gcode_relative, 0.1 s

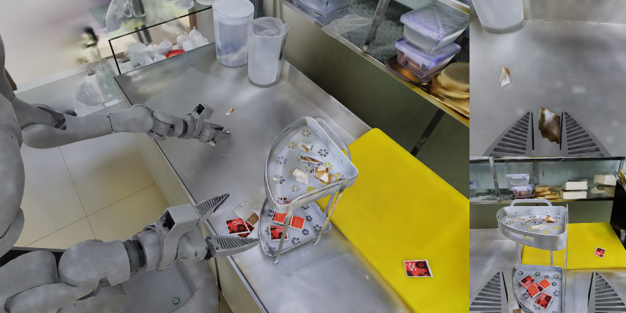R 330 -258 318, 92 0 -38, -2 -100 -3, 119. L 584 234 18, 76 11 -64, 14 -99 0, 40. Camera 126 -553 983, 34 53 -78, 84 -54 0

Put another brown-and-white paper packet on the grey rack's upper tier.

T2 G91 G1 X0.4 Y-0.1 Z0.1 A0.1 B0.1 C0.2 S31.4
